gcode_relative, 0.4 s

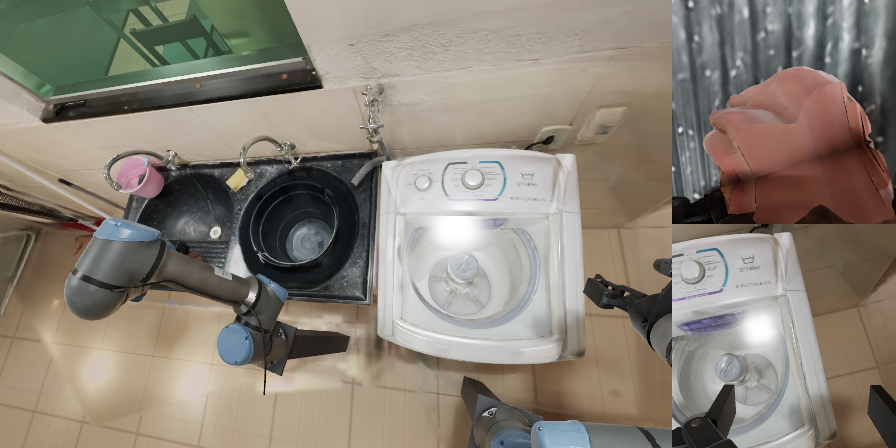R 369 -434 437, 50 2 -87, 0 -100 -2, 87. L 159 864 -27, -17 -4 -98, -96 -22 17, 72. Camera 192 -156 1120, 23 35 -91, 30 -91 -28

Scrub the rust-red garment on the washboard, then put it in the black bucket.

T1 G91 G1 X0.0 Y0.0 Z0.0 A0.0 B0.0 C0.0 S87.6
T2 G91 G1 X-3.5 Y-1.2 Z1.6 A0.0 B0.0 C0.0 S32.5
